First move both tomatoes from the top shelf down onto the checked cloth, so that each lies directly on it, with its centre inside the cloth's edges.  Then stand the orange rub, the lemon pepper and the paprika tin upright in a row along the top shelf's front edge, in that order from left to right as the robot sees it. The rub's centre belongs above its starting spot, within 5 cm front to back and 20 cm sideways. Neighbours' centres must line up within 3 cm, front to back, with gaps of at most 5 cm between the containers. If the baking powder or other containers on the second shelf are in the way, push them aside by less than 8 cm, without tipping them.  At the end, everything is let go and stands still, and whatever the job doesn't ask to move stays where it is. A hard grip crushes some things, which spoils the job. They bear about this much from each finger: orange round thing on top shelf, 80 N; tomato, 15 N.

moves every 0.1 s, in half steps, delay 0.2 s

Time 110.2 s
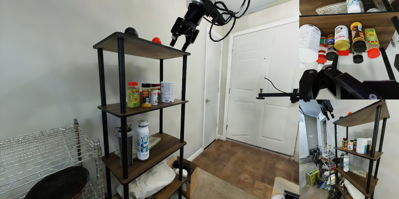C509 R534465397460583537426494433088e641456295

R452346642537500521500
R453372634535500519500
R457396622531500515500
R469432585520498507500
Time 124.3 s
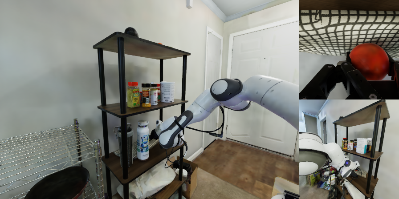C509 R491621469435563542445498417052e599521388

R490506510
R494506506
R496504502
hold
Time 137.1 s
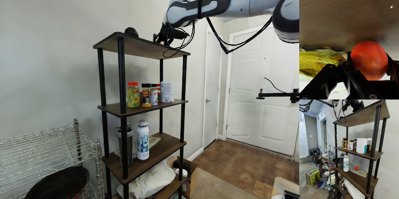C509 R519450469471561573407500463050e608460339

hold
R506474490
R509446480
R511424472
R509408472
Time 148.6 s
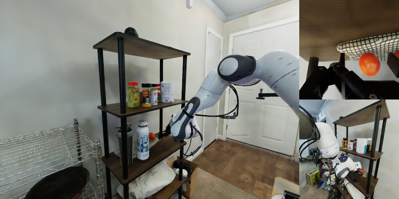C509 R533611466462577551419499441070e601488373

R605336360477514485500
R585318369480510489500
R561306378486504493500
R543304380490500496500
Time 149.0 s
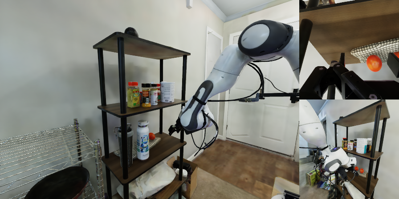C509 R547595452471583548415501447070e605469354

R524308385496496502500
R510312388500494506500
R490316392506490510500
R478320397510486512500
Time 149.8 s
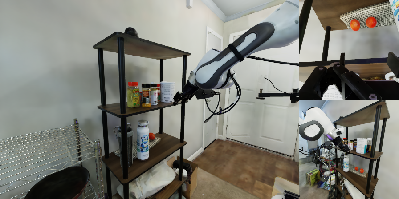C509 R545536430463576554418501442070e628454305

R385382418519472521500e541508480
R367392429523470523500
R370416447521472521500
R383438465517476517500
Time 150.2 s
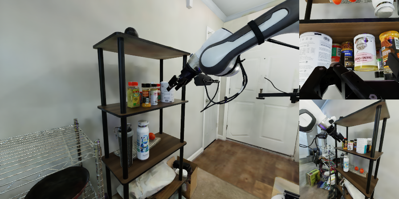C509 R531514418449564557426500433070e637456296

R419468485510484510500
R452486502504490504500
R474498509502494500500
R484498511
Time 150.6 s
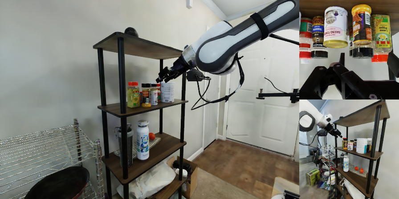C509 R516504411437553557433500426070e637455299

R484498507
R484498505
R486498503
R490500502
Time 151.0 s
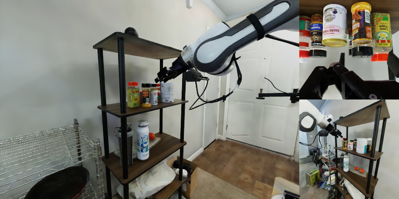C509 R515504412437553556433500425070e637455301

R496502502
hold
hold
hold
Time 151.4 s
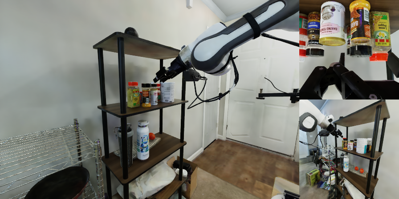C509 R514504412436553556435500424070e636455302

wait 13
R475504519500500500506
R448510540498500500506
R420520563
R399528582
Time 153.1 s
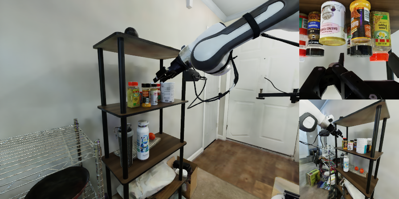C509 R513504413436553556435500424074e634454303

R397538584
R403542582
R428530563
R452516546506500504500
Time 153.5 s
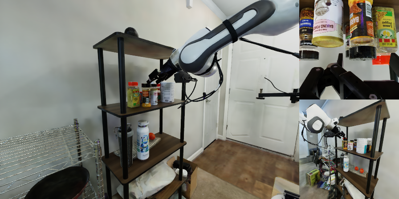C509 R504508420436555554435499424076e626453311

R469504529506500504500
R481496519506500504500
R485494515506500502500
R486496513506500502500
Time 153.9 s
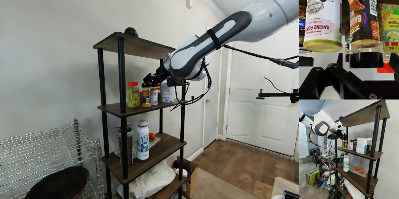C509 R498511425436555554435499424076e619454318

R488500512
R492504510
R494504508
R498502504
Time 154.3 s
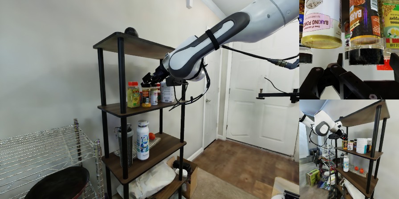C509 R497510426436553555435500424076e618454319

hold
hold
R502496498
R502498496
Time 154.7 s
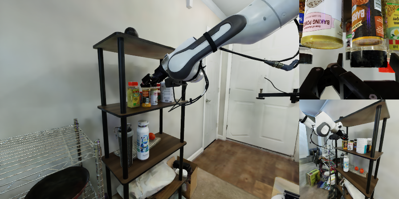C509 R496511427436553555435501424076e617454320

R502498496
R502500496
R504500498
R504500498
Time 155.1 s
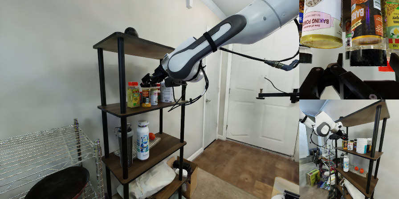C509 R496511427436553555435501424076e617454320

R504500498
R504500498
R504500498
R504500498
R504500498
R504500498
R504500498
R504500498
R504502498
R504504498
R504504498
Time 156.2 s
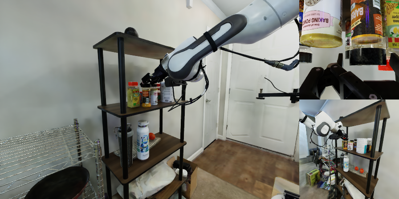C509 R496510427435553555435500424076e617454320

R504504498
hold
R502500500500500500460
R500500500500500500460
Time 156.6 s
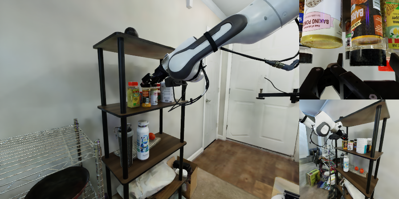C509 R496511427436553555435500424076e617454319

R498500500500500500460
R498500498500500500462
R498500498500500500470
R498500498500500500470
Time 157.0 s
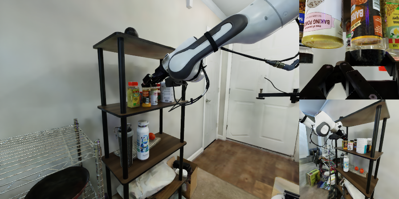C509 R497511427436553555435500424055e617454319

R498500498500500500470
hold
hold
hold
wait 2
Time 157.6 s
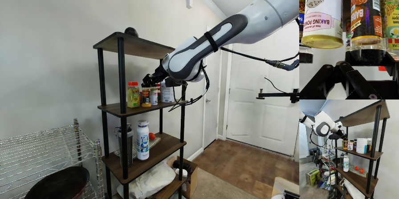C509 R496511427436553555435500424055e617454319

hold
R504476498
R506450496
R506452496
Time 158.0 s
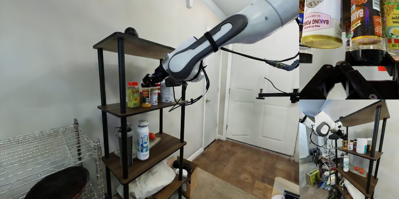C509 R496511426436553555435500424055e618454319

R504456500
R500468502
R496480506
R494484508
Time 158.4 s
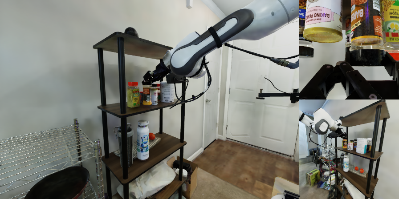C509 R498507425436553555435500424055e619454317

R494486508
R494486508
R494488506
R494492504
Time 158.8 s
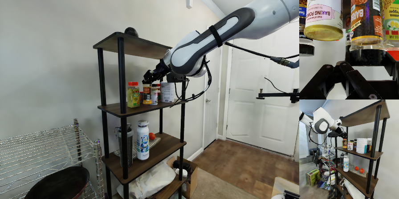C509 R498506425436553555435500424055e620454316

R496498504
R496502504
R498504502
R498504502
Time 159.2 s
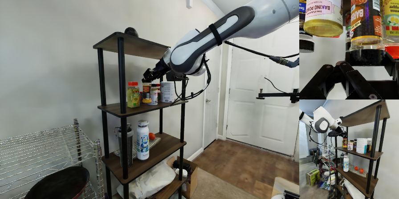C509 R497504426436553555435500424055e620454316

R498504502
R498502502
hold
hold
hold
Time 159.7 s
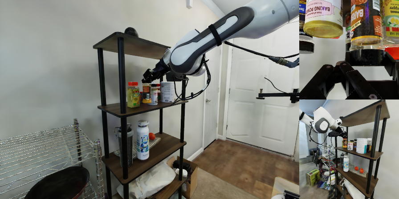C509 R497504426436553555435500424055e620454316

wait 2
R529486473
R558470444
R594448408
R625432377
R633400371
R627374375
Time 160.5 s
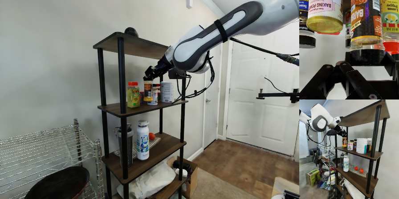C509 R501499422436552556435501424055e625454311

R598348406
R570332435494502502490
R543324466494504502490
R520316487494504502490
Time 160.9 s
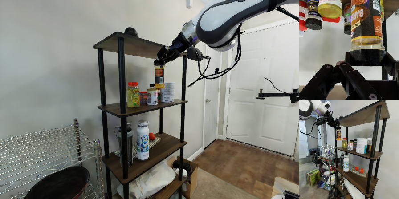C509 R515478407435552556436503423055e640457294

R506314500494504500490
R498312506494504500490
R490310512494504500490
R483310519494504500490
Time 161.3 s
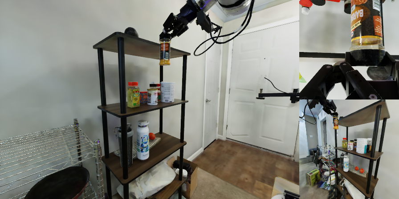C509 R521446401436552556435502424055e641458291

R460336544494504500490
R436360565494504500490
R406412592494504500490
R384452613494504502490
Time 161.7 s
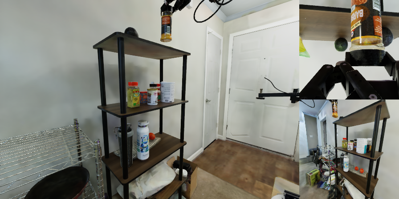C509 R520423402436552557434503425055e635456297

R382494615494504502490
R390516606494502502490
R421534573494502504490
R450542540
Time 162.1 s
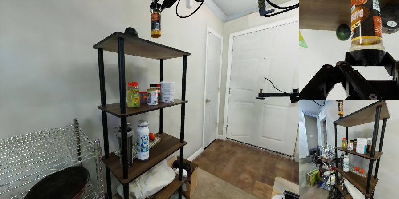C509 R506418418438554558433503426055e620454315

R472524513500500506490
R486506497
R494502488
R494502488
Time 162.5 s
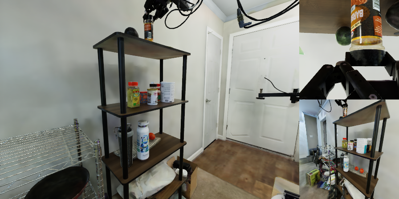C509 R500423425438554557433501426055e615455322

R494502488
R496502488
R498502490
R502502492
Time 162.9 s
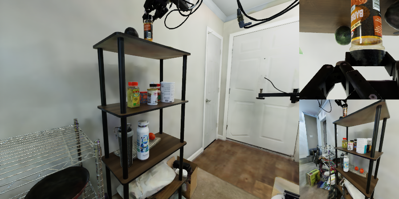C509 R499423425438554557433501426055e615455322

R502502494
R502502496
hold
hold
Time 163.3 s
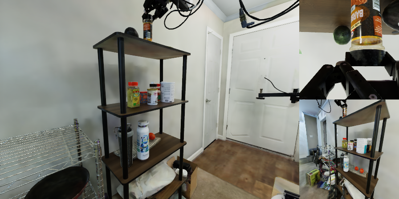C509 R499423423437553558433501426055e616455320

hold
hold
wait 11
R498502502498500500521
R498502502498500500521
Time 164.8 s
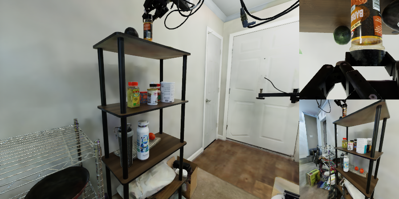C509 R499423423437553558432501426055e616454320

R498502502498500500521
R498500500500500500513
R500496498500500500505
R500492496
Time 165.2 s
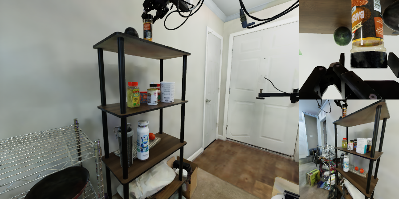C509 R499424424438553557432500426074e616455320

R502492496
R502494498
R502496498
hold
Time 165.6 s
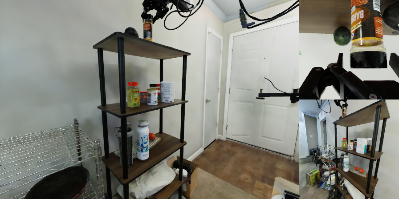C509 R499424424437553557432500426076e616455320

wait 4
R531502471
R562502444
R589522414
R612546398
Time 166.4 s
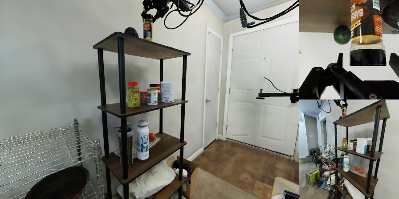C509 R500423423437552557433500426076e617454319

R596602406502496498500
R573648423504494500500
R540690448506492502500
R521716465506492504500
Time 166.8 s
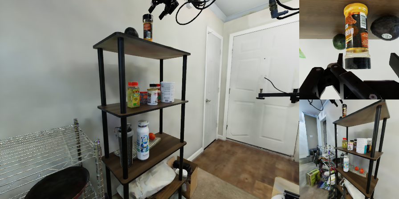C509 R510428409437553556433499426076e628454305

R509724474508492504500
R507722476508492504500
R501714480510492506500
R493704484510490508500
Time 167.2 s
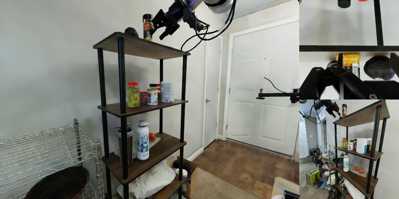C509 R509455405435553555435498424076e635455296

R472688501512490508500
R453676520512490510500
R441640538512490510500
R438614548510492508500
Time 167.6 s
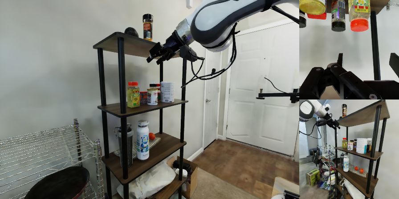C509 R504484403431550553438498422076e636455298

R458568540510494506500
R477532527510496504500
R491504514508498502500
R498490506508498502500
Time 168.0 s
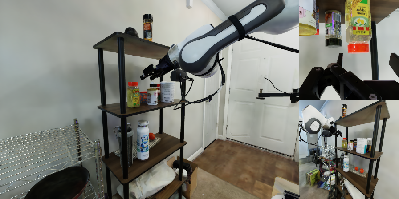C509 R496502408428547552440498420076e628453310

R502488504508498502500
R504494502508498502500
R506498502506498502500
R506502500
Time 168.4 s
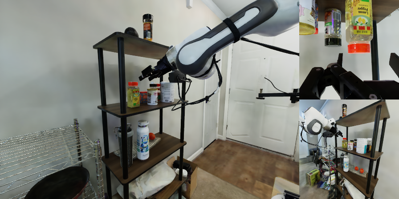C509 R495501410428545552441499419076e627453312

R506506500
R504508500
R504506498
R502504498
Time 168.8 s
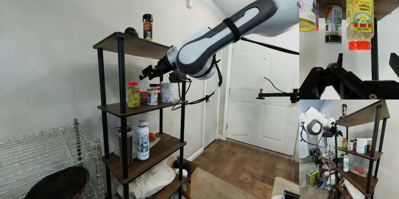C509 R495501410427544553441500419076e627453313

hold
hold
hold
hold
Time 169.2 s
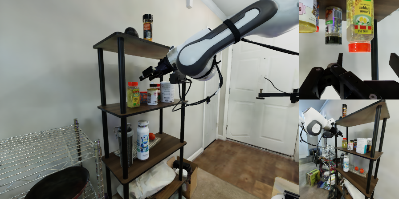C509 R496502410427544553441500419076e626453314

R473504521
R446510540
R418518561
R397524576
R395528576
R401530572
R426518553
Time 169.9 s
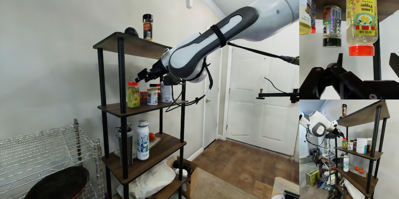C509 R488505415427544552441499419076e620454319

R451506536
R471494523
R483488515
R488486510
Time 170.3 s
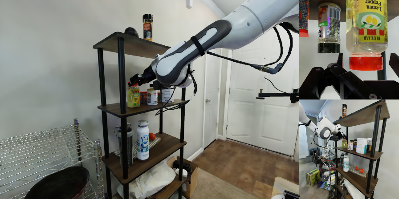C509 R479510422428545553441501419076e609457326

R490488508
R492494508
R496500508
R498504506
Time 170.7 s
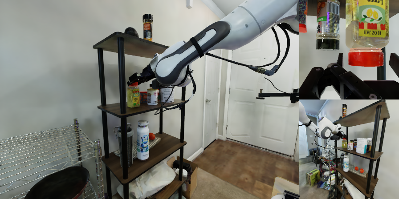C509 R478508422427543553441501419076e608457326

R500504504
hold
hold
hold
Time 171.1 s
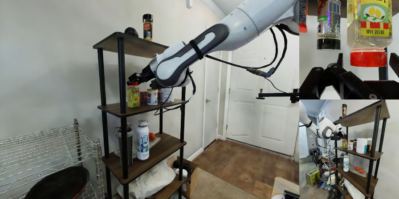C509 R477508424427543553441500419076e608457327

R500500496
hold
hold
hold
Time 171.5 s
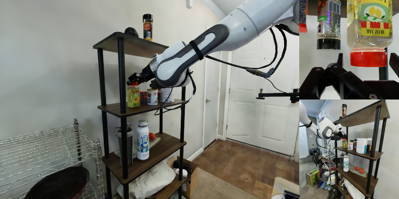C509 R477508424427543553441500419076e608457327

hold
R502500498498500498460
R502500498498500500460
R502498498500500500460
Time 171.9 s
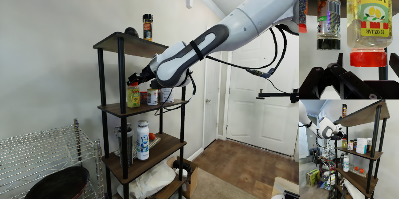C509 R477508424427544553441500419072e608457327

R502498498500500500462
R502498498500500500471
R502498498500500500471
R502498498500500500471
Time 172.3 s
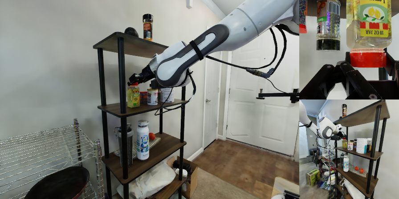C509 R477508424428544553441500419054e608457327

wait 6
R506474496
R510448494
R508448496
R506456498
R502472502
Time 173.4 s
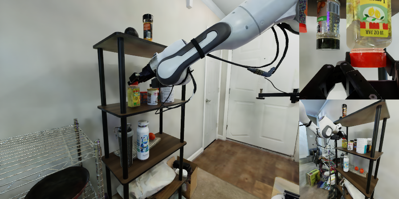C509 R478506423428545552441500419054e609457326

R498486504
R496492504
R494492504
R494492504
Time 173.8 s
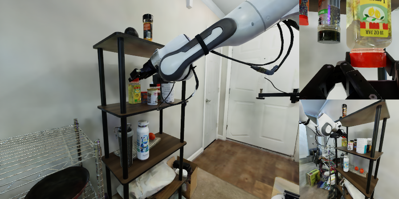C509 R479503422428545553441500419054e611456325

R494492504
R496492504
R496494504
R496496504
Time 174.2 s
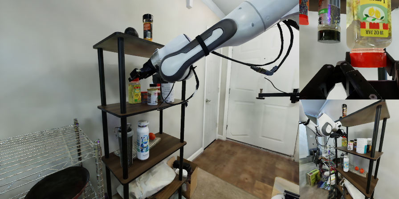C509 R479502422428545553441500419054e611456325

R496498502
R496500502
R496502502
R496502502
